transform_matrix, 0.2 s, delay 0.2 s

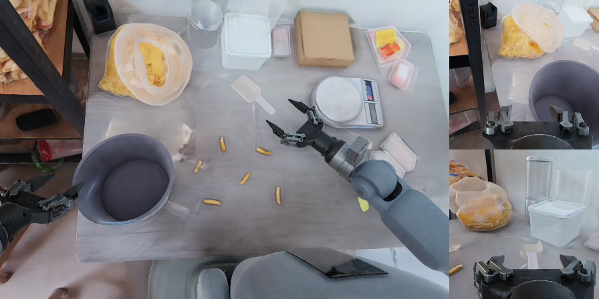R 458 -86 64, 70 65 -31, 68 -73 0, 88. L 260 402 179, 56 -35 -75, -34 -92 19, 62. Camera 153 204 854, 24 -17 -96, -4 -99 16
right matrix: 0.229 0.678 0.698 0.458 0.208 -0.735 0.646 -0.086 0.951 -0.002 -0.309 0.064; gripper: 0.088
left matrix: 0.761 -0.336 0.556 0.260 -0.149 -0.923 -0.354 0.402 0.632 0.186 -0.752 0.179; gripper: 0.062

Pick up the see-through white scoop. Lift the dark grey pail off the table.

right matrix: 0.221 0.678 0.701 0.463 0.210 -0.735 0.644 -0.084 0.952 0.005 -0.305 0.059; gripper: 0.079
left gripper: 0.061
